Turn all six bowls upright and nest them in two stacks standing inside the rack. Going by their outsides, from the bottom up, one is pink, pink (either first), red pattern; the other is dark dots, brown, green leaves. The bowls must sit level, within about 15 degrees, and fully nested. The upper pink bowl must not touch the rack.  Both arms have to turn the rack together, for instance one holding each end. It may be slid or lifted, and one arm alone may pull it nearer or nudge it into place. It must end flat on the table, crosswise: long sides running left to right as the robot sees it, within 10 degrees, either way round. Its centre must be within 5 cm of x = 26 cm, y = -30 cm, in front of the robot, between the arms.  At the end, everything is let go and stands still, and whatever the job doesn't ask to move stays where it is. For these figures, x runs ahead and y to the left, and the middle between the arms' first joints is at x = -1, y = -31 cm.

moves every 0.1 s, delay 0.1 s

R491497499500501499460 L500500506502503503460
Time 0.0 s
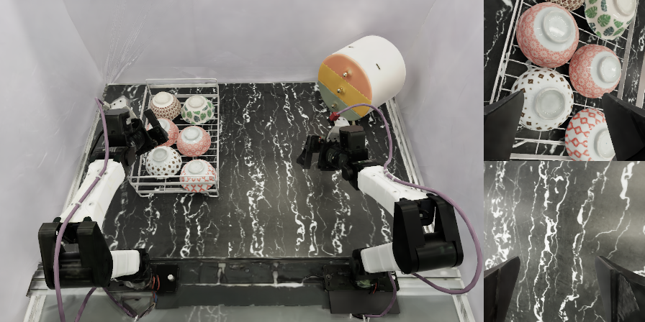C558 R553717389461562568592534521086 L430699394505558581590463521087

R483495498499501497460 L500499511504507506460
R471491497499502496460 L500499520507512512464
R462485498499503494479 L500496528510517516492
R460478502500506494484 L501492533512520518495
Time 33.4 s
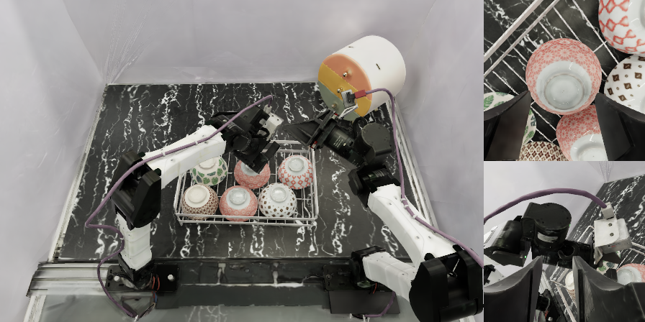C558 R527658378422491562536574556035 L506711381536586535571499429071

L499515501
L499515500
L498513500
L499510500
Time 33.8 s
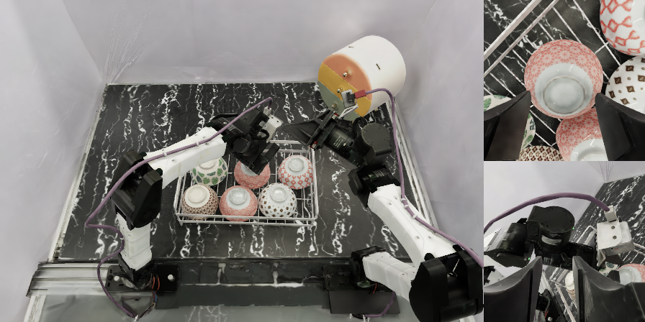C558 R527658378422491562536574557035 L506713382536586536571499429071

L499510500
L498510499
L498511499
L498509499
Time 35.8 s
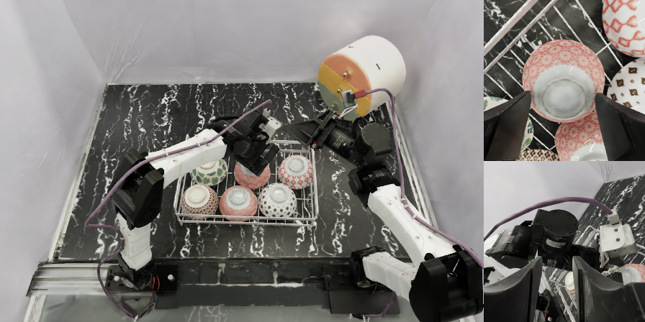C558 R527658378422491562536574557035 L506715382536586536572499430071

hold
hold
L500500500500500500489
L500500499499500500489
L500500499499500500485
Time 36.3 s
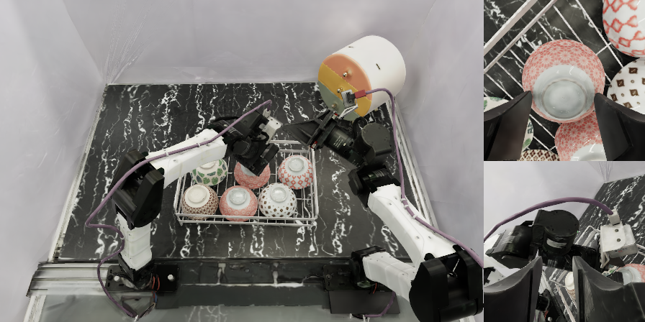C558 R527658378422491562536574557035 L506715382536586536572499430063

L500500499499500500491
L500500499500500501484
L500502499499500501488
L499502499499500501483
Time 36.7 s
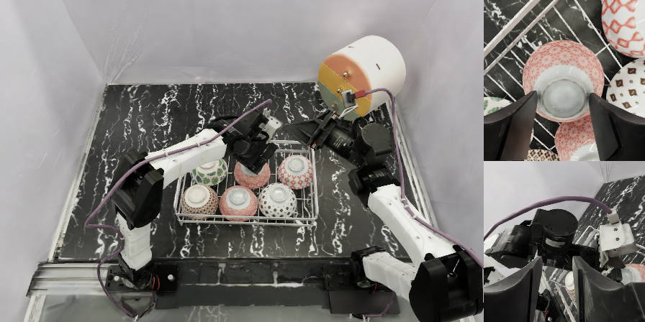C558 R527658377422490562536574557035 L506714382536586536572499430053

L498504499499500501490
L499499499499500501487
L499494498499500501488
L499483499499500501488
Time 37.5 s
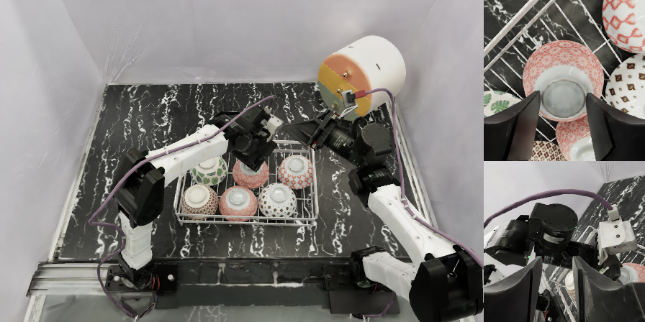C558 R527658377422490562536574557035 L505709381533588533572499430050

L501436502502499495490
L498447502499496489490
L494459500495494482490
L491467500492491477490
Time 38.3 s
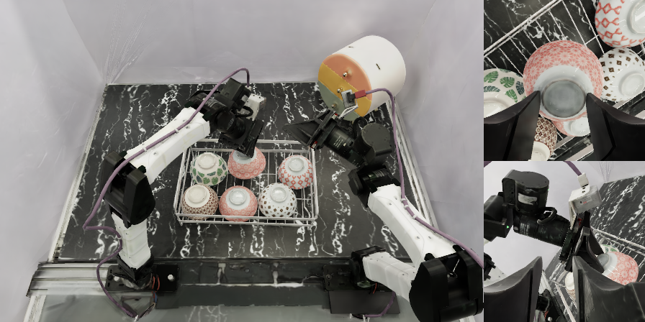C558 R527658377422490562536574557035 L499697382544585527579477443050

L503447504499491462490
L502449503499491463490
L502450503498491463490
L502448503499492463490
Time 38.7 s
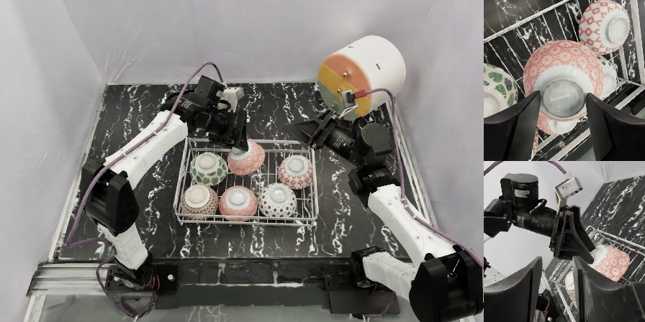C558 R527658377422491562536574557035 L495692383562573528577450460050

L502447502500492462490
L501446502501492462490
L500446501501493462490
L500444501502493463490
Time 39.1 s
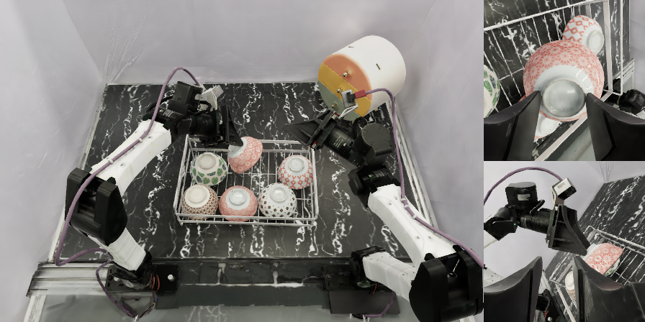C558 R527658377422491562536574557035 L492690383574559532567429477050

L499444501503493463490
L498444499503493463490
L496444498503493464490
R492499499500498500500 L495443498504493464490
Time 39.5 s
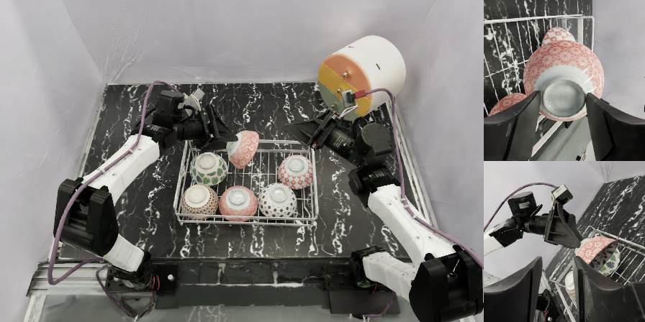C558 R527658377422490562536574557035 L490687383581544539551414491050

R484499498500496500500 L494442498504493464490
R474498498500494500500 L495443497505494466490
R469497499500493500500 L495444496507495469490
R470494502501494500500 L496445496509497473490
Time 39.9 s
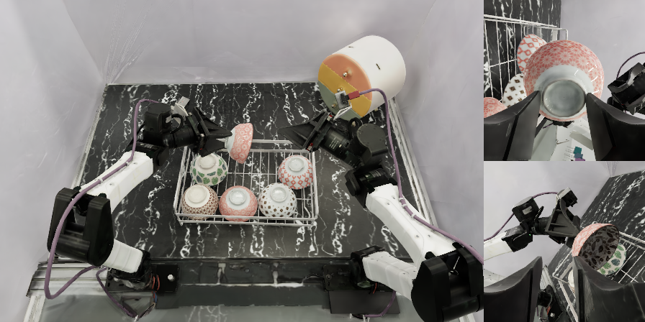C558 R521660375418492557533575557035 L488684384584525548525403507050

R481489504503497501500 L497448495511499480490
R485485504504498502500 L497450494512500484490
R487485504504499502500 L497454493513500487490
R485486504504498502500 L497459491512501488490
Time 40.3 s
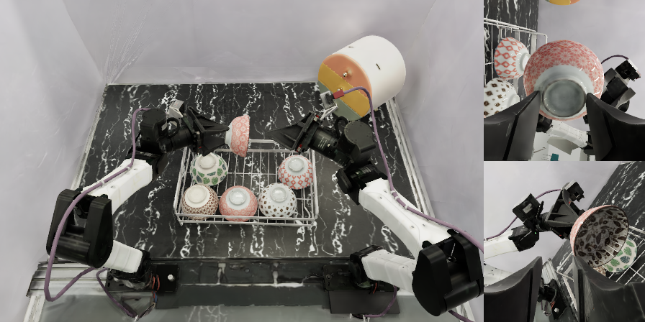C558 R516661375416493553530576558035 L488680385584516551513401509050

R485487504503498501500 L497463491512501490490
R487487505503499501500 L497464493511500491490
R488487504503499501500 L496464493512500491490
R488488504503499501500 L496465493512500491490
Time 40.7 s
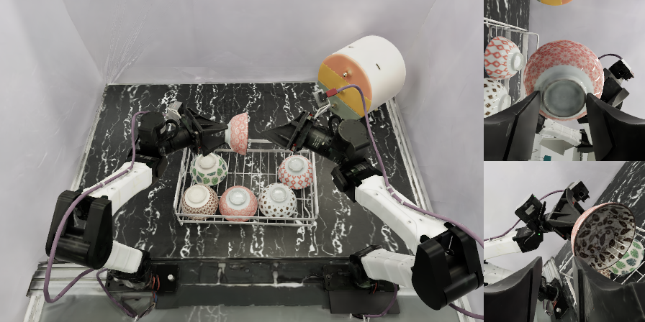C558 R512660374414492550528575560035 L487679385584511552507401511050

R489490504 L496465493512500492490
R492490505 L496465493512500493490
R494489505503501501500 L496465494513500494490
R496488506503501501500 L496467494513500495490
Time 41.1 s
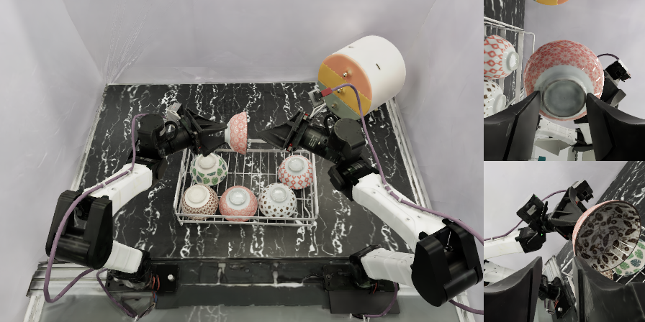C558 R510660374413493549527576560035 L487678384584509553503401512050

R496488506503501501500 L496468494513500496490
R496489505503501501500 L497470494512501496490
R497491505503501501500 L499477495510501497490
R497492504 L500487498506501498490
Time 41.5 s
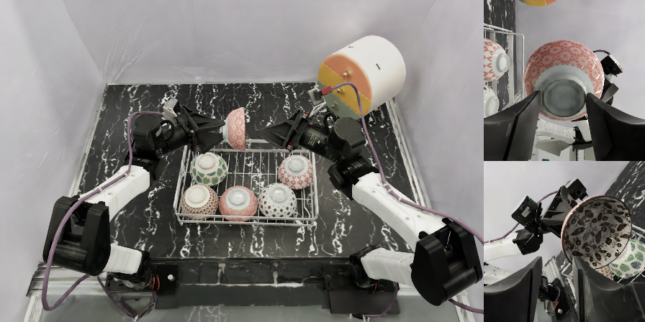C558 R510658375413492549527575561035 L486671383584501554500400503050

R499495503 L501496500
R499497502
L501502501
L500503501
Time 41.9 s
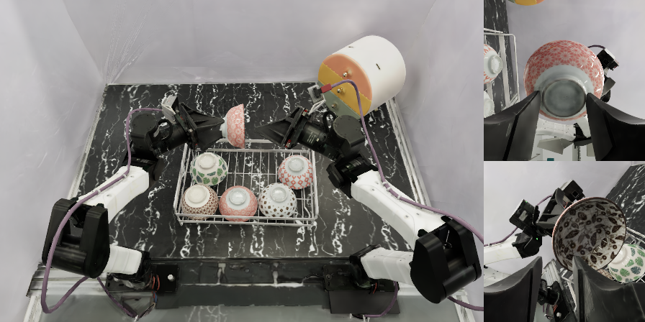C558 R509657376414491549527574562035 L486669383585499553499400499050

L500503501
L500503501
L500503501
L500503501
L500503501
L500503501
L500503501
L500503501
L500503501
L500503501
L500502501
hold
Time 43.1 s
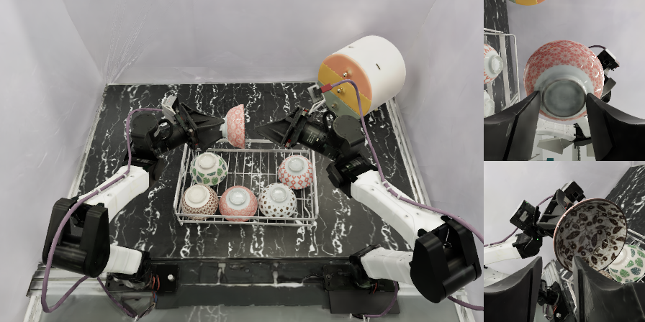C558 R509657376414490549527574562035 L486670383585499553499400500050

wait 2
R493500502500499501500
R486500504
R486500505
R487499505499500501500
R490498504
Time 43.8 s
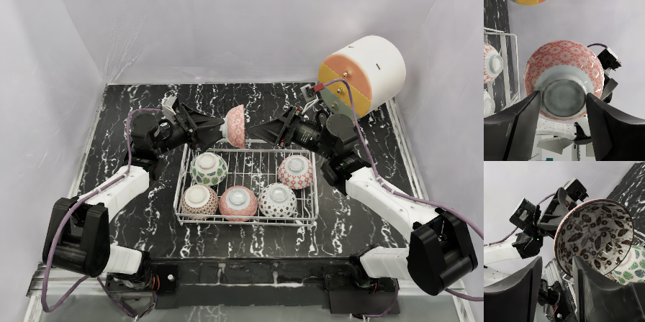C558 R505658376412491547526574562035 L486670383585500553499400501050

R490496504501501502500
R490497503
R492499504
R494498504
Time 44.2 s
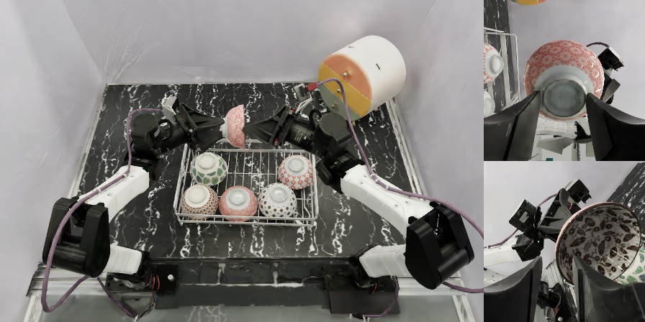C558 R501658377412491547525574562035 L486670383585500553499400501050

R494497503
R494497503
R495498502
R497498502
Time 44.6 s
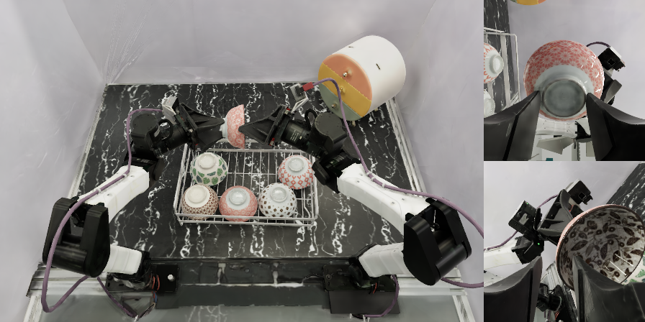C558 R499658377412490547525574562035 L486670383585500553499400501050

R500498502
R501498502
R501498502
R501498502500500501482
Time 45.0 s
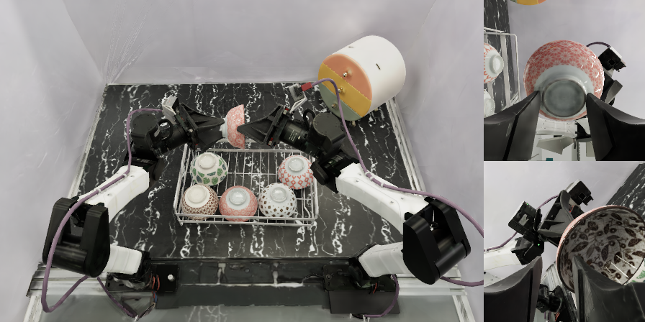C558 R499658377412490547525574562035 L486670383585500553499400501050

R501499502500500500482
R500499501500500500487
hold
hold
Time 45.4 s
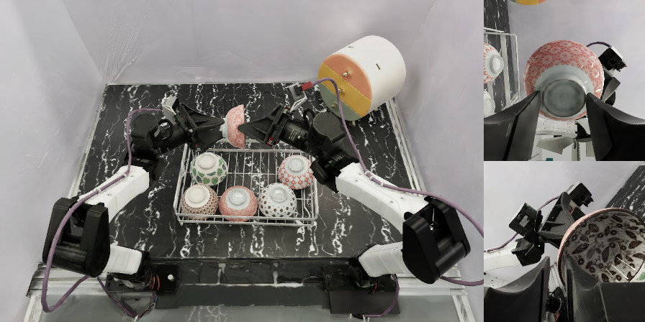C558 R499657378413489547525574562017 L486670383585500553499400501050

hold
hold
R501501501500500500491
R501501501500500500491
R501501500500500500494
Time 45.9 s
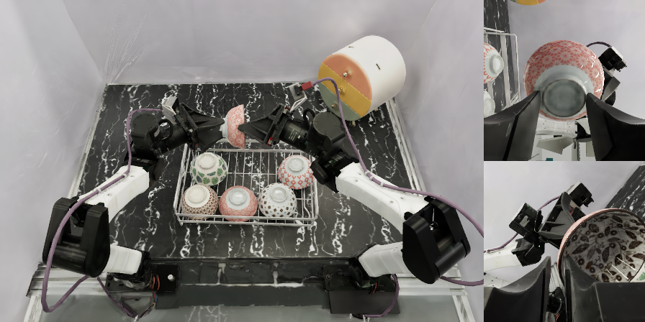C558 R499657378413489547525574562011 L486670383585500553499400501050

hold
hold
hold
R500500499500499500493
R500500499500499500493
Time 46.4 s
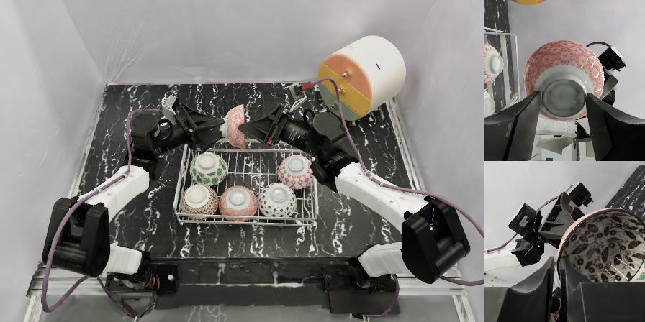C558 R499658378413490548525574562005 L486670383585500553499400501050

hold
hold
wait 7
L500500500500500500523
L500500500500500500523
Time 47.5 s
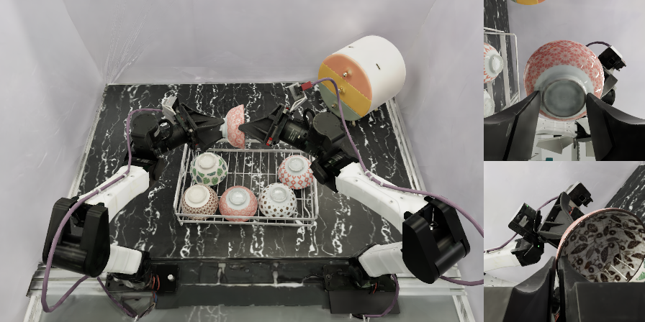C558 R499658378413490547525574562005 L486670383585500553499400501050

L500500500500500500520
R501498501
R501497501
R501497501
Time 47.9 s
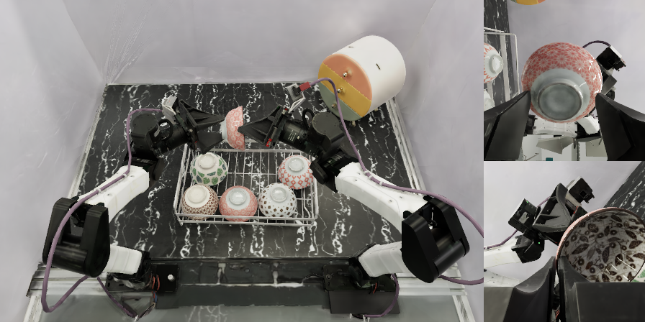C558 R498659377411490546524574562004 L486670383585499553499400501071

R501497501
R502497502
R502497502
R501497502 L491500500
R501497501 L482500500
R500500501501502497496 L474502498501501508500
R499503500501501492496 L473504493502503516500
R498508500501501484496 L476508487502506523500
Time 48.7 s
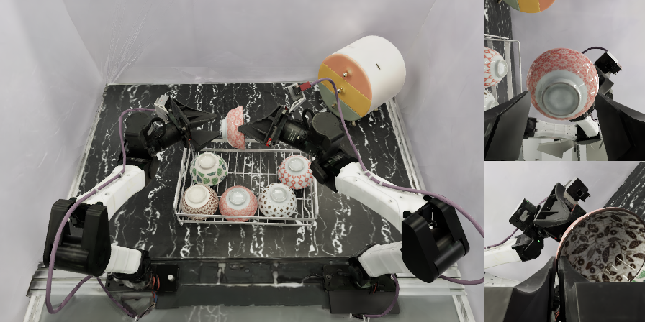C558 R499660378412492547526575561004 L479671385583503556503400501071

R497511500502500478496 L478510483502508527500
R495511499503500473496 L479521481499508530500
R494517496503499470496 L479531479496508531500
R494525495502499468496 L479535477495507531500
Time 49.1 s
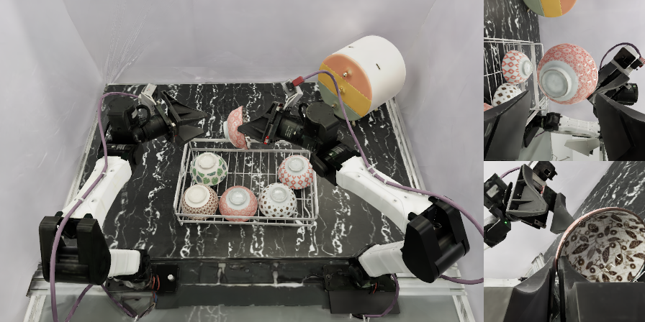C558 R498660379413506548539569561004 L472669385581517555525403493071

R495534497501499466497 L478535476495507531500
R496541499499499465497 L477535477496506531500
R497545499498499464497 L475533478496505532500
R498544498499499465497 L474534479496505532500
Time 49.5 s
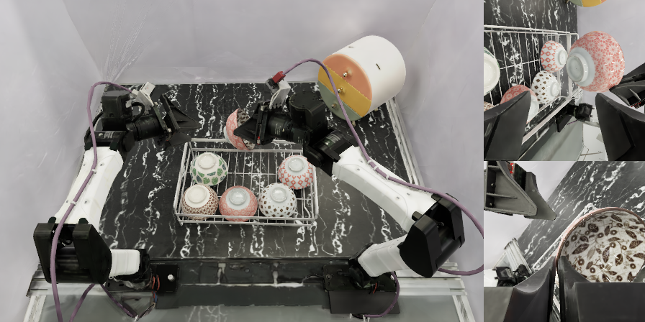C558 R495664379417528549555555563004 L466674381576538553550414490071

R499541497499499465496 L474534480495504532500
R500539496500499466497 L473533480496504532500
R501538497500499466497 L473532480496504532500
R503539497500498465497 L473529480497505532500
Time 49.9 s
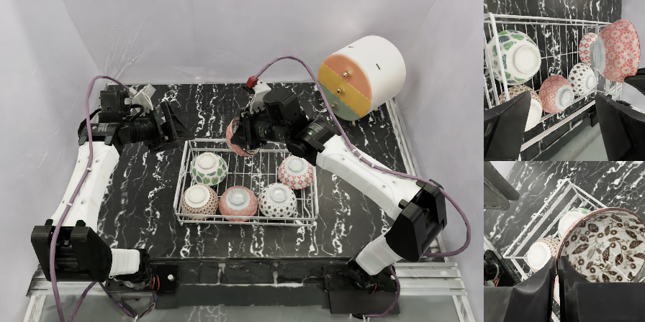C558 R492675379431554549570534562004 L457681378560560552575435488071

R504539497500498465497 L474527480497505532500
R505540497500499465496 L475525480497505532500
R506540496500499465497 L475523480498505532500
R508540495500499465497 L473521481499504532500
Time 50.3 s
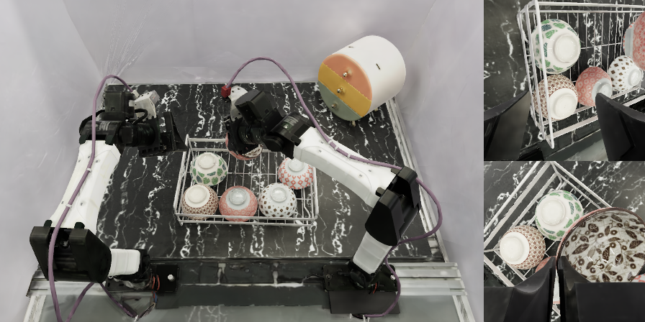C558 R489684379448571549577513563004 L450688375542576550590459486071

R510539496500499465497 L473518481500504531500
R513530496500499472497 L478514483499503523500
R514527496500499474497 L480516483498503521500
R515522495499499476497 L482520482496502519500
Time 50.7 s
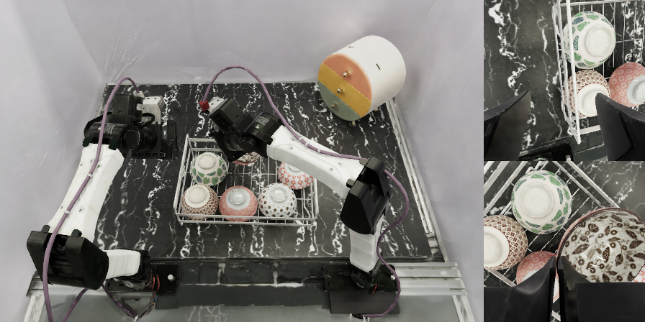C558 R488693379466581548577495563004 L444689374525581553597482483071

R513519496500500477497 L484522481495503519500
R511519495499499479497 L486520482495502516500
R514519493499499481497 L489515484495502512500
R515518493499499483497 L492512486495501508500
